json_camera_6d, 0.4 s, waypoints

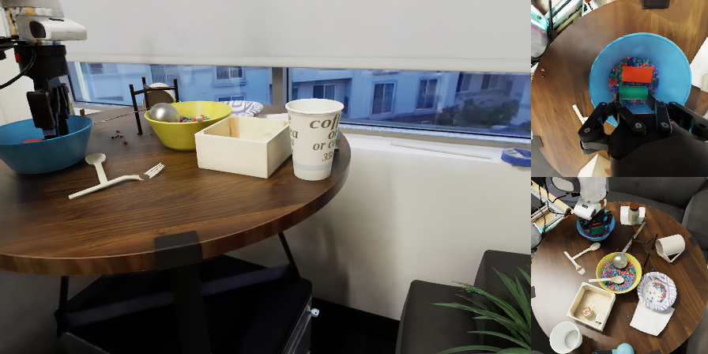R -377 -67 646, -1 94 35, -27 -34 90, 60. Camera 245, -2 -91 -42
{"arm": {"position": [-0.377, -0.067, 0.646], "rotation": [-0.964, 0.087, -0.251, -0.265, -0.344, 0.901], "gripper": 0.060}}

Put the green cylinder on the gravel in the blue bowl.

{"arm": {"position": [-0.378, -0.066, 0.649], "rotation": [-0.965, 0.070, -0.253, -0.262, -0.346, 0.901], "gripper": 0.020}}
